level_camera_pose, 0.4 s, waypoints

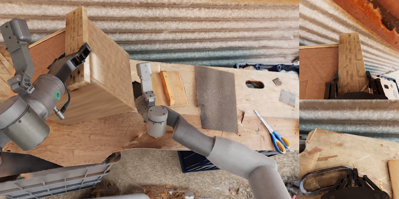R 159 857 460, -26 57 78, 95 -1 32, 4. L -28 555 360, 25 41 88, 72 -68 11, 56. Camera 871, 25 88 41, 96 -27 0
R540714365474557578595499532004 L493639340525541588572432511056

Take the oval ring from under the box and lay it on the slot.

R546705365474557578595499532000 L493639340525541588572432511015
